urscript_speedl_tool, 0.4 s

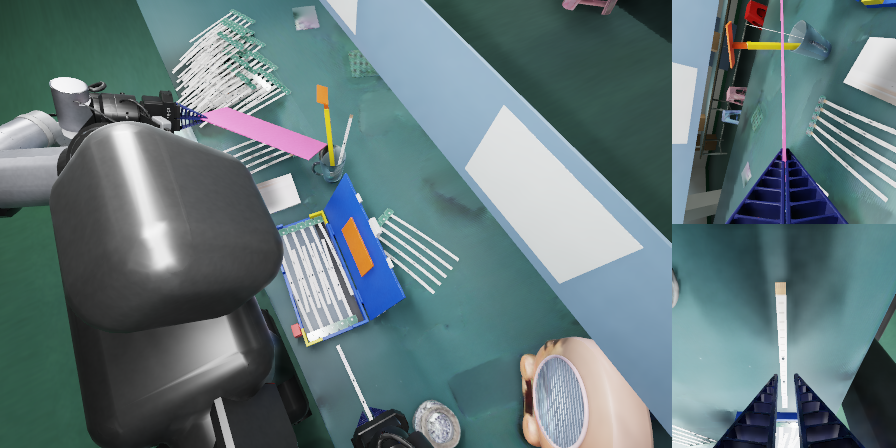R 77 918 -76, -12 96 25, -90 0 -44, 19. L -357 697 639, 84 45 31, -25 82 -51, 3. Camera 969, 0 91 42, 100 0 0

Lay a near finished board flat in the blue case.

speedl(in_tool([0.032, -0.003, -0.006, -0.01, -0.05, 0.00]), a=5) # right
rq_move(205) # right
speedl(in_tool([0.000, 0.000, 0.000, 0.00, 0.00, 0.00]), a=5) # left
rq_move(255) # left
